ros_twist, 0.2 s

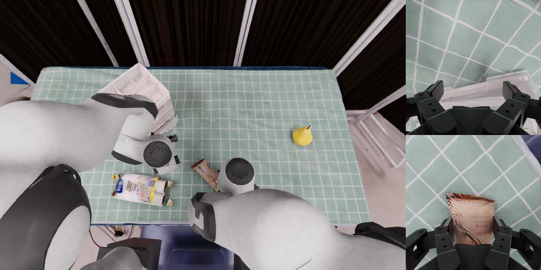R 295 -93 24, 0 -1 -100, -80 59 -1, 54. L 449 182 48, 39 21 -90, -49 87 -1, 85. Camera 178 -7 869, 36 2 -93, 8 -100 1

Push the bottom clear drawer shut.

right_twist: {linear: {x: -0.001, y: 0.002, z: 0.000}, angular: {x: 0.00, y: 0.01, z: 0.00}}
right_gripper: {position: 0.054}
left_twist: {linear: {x: 0.001, y: 0.002, z: 0.000}, angular: {x: 0.02, y: -0.02, z: -0.01}}
left_gripper: {position: 0.085}
